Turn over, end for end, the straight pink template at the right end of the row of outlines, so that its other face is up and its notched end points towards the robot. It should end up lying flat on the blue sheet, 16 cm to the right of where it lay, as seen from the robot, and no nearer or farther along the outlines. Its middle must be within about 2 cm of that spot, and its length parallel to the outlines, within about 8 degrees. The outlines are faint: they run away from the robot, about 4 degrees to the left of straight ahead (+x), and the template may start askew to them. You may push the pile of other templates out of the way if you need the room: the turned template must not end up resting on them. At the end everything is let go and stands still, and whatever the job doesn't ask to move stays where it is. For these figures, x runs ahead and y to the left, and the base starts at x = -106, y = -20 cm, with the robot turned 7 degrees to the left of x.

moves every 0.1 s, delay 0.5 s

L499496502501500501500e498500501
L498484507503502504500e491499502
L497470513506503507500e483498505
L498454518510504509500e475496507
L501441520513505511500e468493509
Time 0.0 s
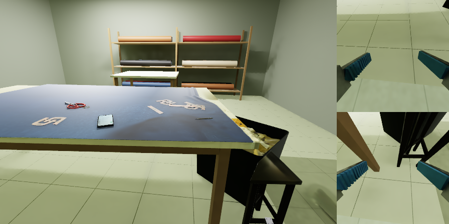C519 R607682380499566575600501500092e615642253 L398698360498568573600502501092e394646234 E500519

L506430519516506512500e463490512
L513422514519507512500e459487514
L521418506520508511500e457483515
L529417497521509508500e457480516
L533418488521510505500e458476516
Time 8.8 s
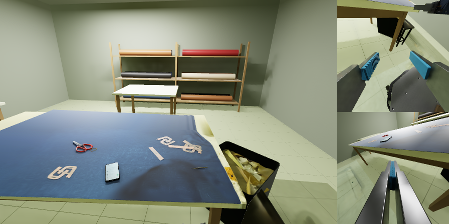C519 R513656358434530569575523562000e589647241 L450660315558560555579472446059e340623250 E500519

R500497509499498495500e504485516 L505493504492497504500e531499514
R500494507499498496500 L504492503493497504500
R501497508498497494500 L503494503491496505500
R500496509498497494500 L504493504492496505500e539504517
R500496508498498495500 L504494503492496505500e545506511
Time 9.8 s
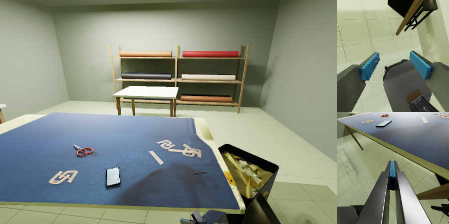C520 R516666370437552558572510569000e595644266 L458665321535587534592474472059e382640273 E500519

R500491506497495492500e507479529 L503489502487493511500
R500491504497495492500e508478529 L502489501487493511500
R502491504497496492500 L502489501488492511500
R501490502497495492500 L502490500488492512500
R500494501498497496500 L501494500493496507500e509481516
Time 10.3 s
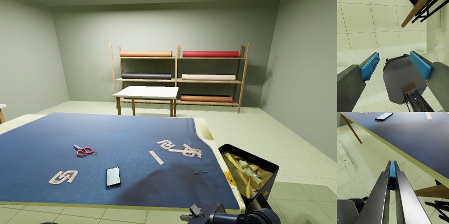C520 R516665373440560553569506572000e597639276 L459662322521595521597482485059e401637281 E500519

R500497500 L501496500e495491509
hold
hold
E500649
E500649
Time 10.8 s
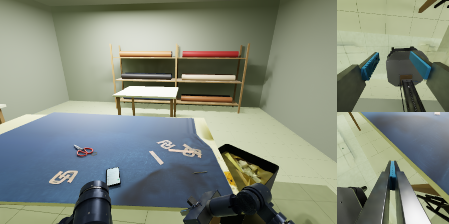C520 R517660375445571545563501577000e599629289 L460658322500600500600500501059e418626292 E500520

E500607
E500536
hold
hold
hold
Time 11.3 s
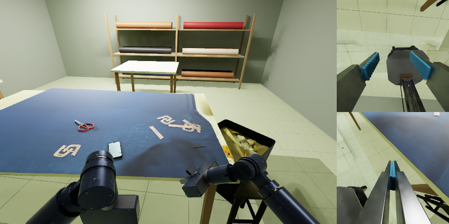C527 R515654375446571545564501577000e595622289 L457651322499600499600501500059e414618295 E500529

B505501499
B510502498
B514504498
B518505498
B519506497
B520506497
B520506497
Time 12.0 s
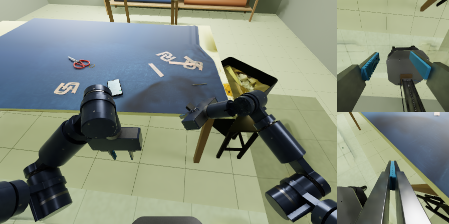C549 R516648370445571544564501577000e597617284 L459646317499600499600501500059e416612290 E500549

B520507497
B520507496
B520507496
B520507496
B519507496
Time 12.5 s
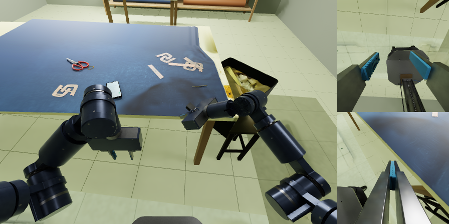C549 R513645372444571543562501579000e596613288 L457642317499600499600501503059e414609289 E500549

B519506497
B519506497
B519506497
B520507497
B520507497
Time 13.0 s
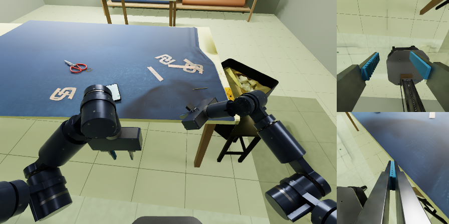C549 R512646374446571545564501577000e593615287 L455644320499600499600501500059e412610293 E500549

B520507496
B520507496
B520507496
B520507497
B520506497
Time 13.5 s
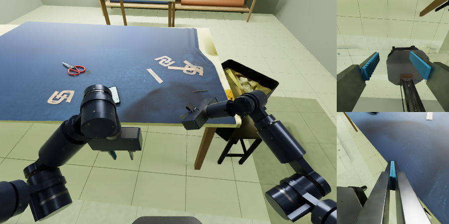C548 R513645374445571544564501577000e594613288 L456642321499600499600501500059e413609293 E500549

B519506497
B519506497
B519507496
B519507496
B520507496
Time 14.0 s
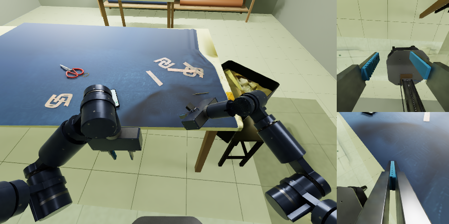C548 R513646369446571545564501577000e593614283 L455643317499600499600501499059e411610290 E500549

B520507497
B520507497
B520507497
B520506497
B520506496
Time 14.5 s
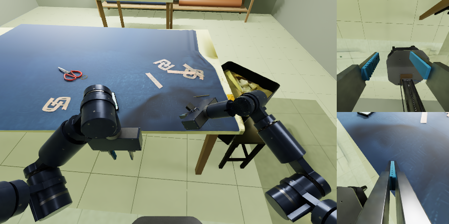C549 R516646371446571545564501577000e596614285 L458644318499600499600501500059e415610291 E500549

B520506496
B519507497
B519507496
B519507496
B520507497
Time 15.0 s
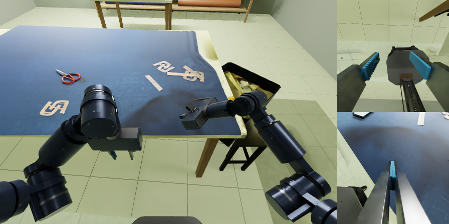C549 R517650371446571545564501577000e597619284 L459648318499600499600501500059e416614291 E500549

B520507497
B520507497
B520506496
B520506496
B519506497
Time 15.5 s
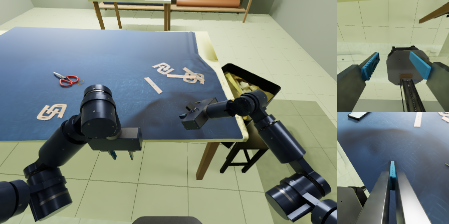C549 R514652370445571544563501577000e595621284 L456650316499600499600501500059e413616289 E500549

B519507497
B519507497
B519507496
B520507496
B520507497
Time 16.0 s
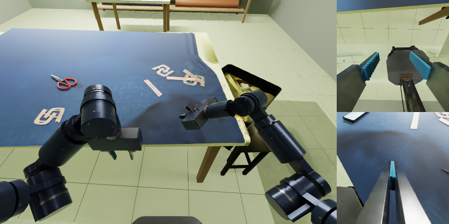C549 R514645371446571545564501576000e594613284 L456642318499600499600501499059e412609291 E500549

B520507497
B520507497
B520506496
B520506496
B520506496
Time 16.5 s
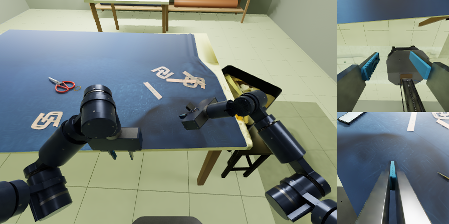C549 R515648373445571544563501577000e596616288 L458646320499600499600501501059e415612292 E500549

B519507496
B519507497
B519507497
B519507497
B520507497
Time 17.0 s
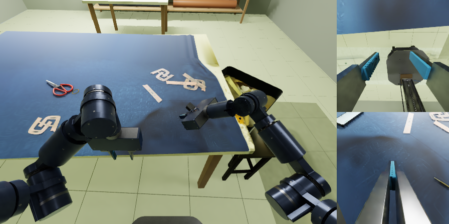C548 R517647372446571545564501577000e597615285 L459644319499600499600501500059e415611292 E500549

B520507496
B520507496
B520507497
B520506497
B519506497
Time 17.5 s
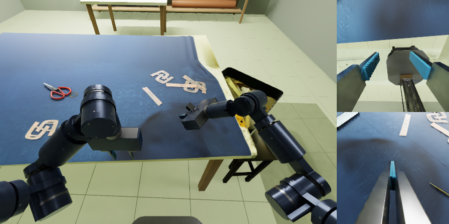C549 R512650373445571544564501577000e593618287 L454648320499600499600501500059e411614293 E500549

B519506497
B519507496
B519507496
B520507496
B520507496
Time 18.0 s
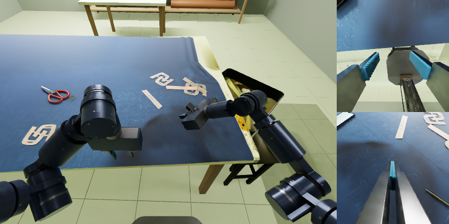C549 R517647370445571544564501577000e598615284 L460645317499600499600501500059e417611289 E500549

B520507497
B520507497
B520507497
B519507497
B519507497
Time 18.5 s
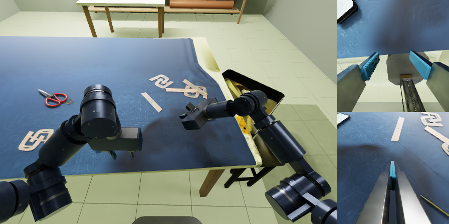C549 R512648369445571544563501577000e593617284 L455646316499600499600501501059e412612288 E500549

B519506496
B519506496
B520506496
B520507497
B520507497
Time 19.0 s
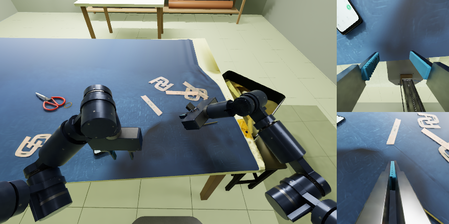C549 R515645374446571545564501577000e595614287 L457643321499600499600501500059e414609293 E500549

B520507497
B520507497
B519507496
B519507496
B519507496
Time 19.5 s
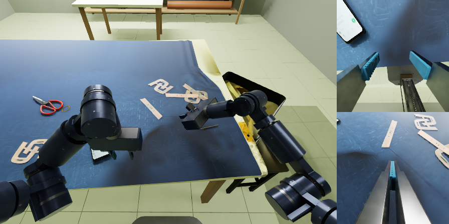C549 R516653370446571545565501576000e595621283 L457650318499600499600501499059e414617291 E500549

B519507497
B520507497
B520507497
B520506497
B520506496
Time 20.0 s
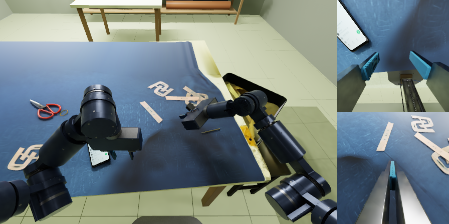C549 R517647374445571544564501577000e598616288 L459645321499600499600501500059e416611293 E500549

B519506496
B519507496
B519507496
B519507497
B520507497
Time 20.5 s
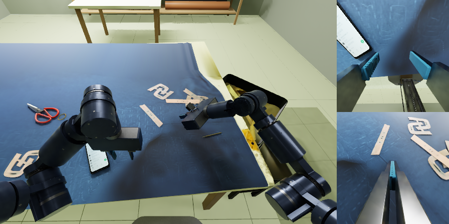C548 R522646371445571544564501577000e603615285 L465644317499600499600501500059e421610290 E500549

B520507497
B520507497
B520507496
B519507496
B519507496
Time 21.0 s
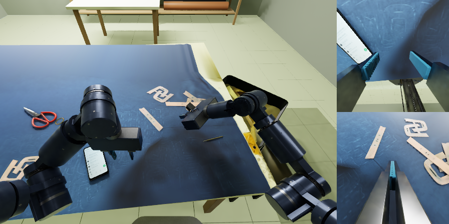C549 R515646372446571545564501577000e595615285 L457644318499600499600501500059e414610291 E500549

B519507497
B519507497
B520506497
B520506497
B520506497
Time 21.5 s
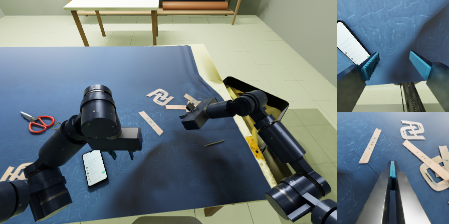C549 R518645370445571544563501577000e599614284 L460643317499600499600501501059e417609289 E500549

B520507496
B519507496
B519507497
B519507497
B519507496
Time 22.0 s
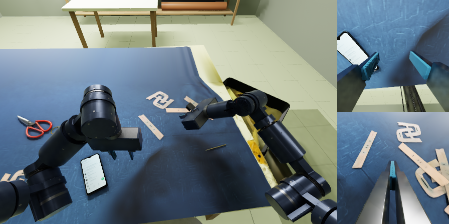C549 R517650372446571545564501577000e597618285 L459647319499600499600501500059e416614291 E500549

B519507496
B520507496
B520507497
B520507497
B520507497
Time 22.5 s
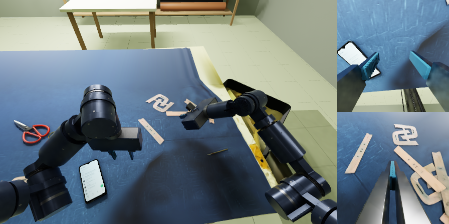C549 R516647372446571545564501577000e597615286 L458644319499600499600501500059e415611292 E500549

B519507497
B519507496
B519507496
B519506496
B519506497
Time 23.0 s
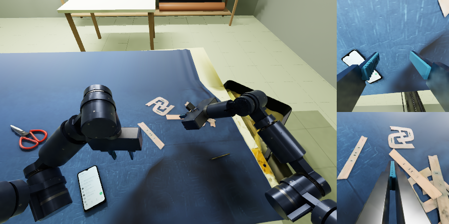C549 R516647375446571545564501577000e597616288 L459645322499600499600501500059e415611294 E500549

B519506497
B515505498
B510504498
B506503499
hold
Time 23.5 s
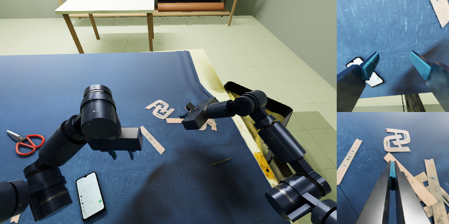C549 R515649371446571545564501577000e595617285 L457646319499600499600501500059e414613291 E500549

hold
hold
hold
R503504503 L504501503500497500491
R505508505 L509502506500494500491
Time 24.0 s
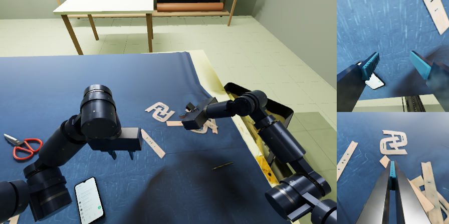C549 R516643368445571544564501577000e597612282 L458641315499600499600501500059e415607288 E500549

R506510504 L511502507501492500500
R506510504 L511502508501492500500e500491507
R504511504 L512502508500493500500e498489509
R503511503 L511502508500493500500
R503512502e506500500 L511502507500492500500
R503512502e506499500 L511502507500492500500
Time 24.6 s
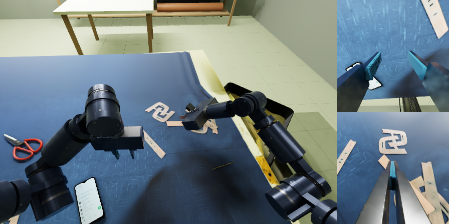C549 R517650370445571545563500577000e598617283 L461646318499600499600501506051e417611290 E500549

R503512502 L512502508500492500500
R502512501 L512502508500493500500e504491505
R501509500 L512502507500493499500e503491505
R501507500 L511502508500492500500
R500505500 L511503508500492500500
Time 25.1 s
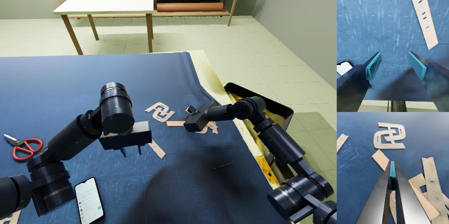C549 R519656372445571545564501577000e599617282 L467648322499600499598501521051e420608292 E500549

R500503500 L512503507501493500500
R502501501 L511503507501493500500
R503500503 L511503507500492500500
R505500504 L511503508500492500500
R506500506 L512503508500493500500
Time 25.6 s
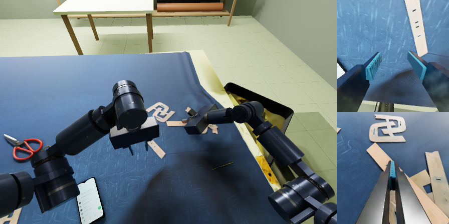C549 R520661373445571545564501577000e600618281 L473649326499600499594501535050e423604293 E500549

R507500506 L511503507500493500500e505490504
R507500506 L510503506500494500500e503490504
R508501506 L509503506500495500500
R508500506 L508503505500495499500
R508500506 L507503505500495499500
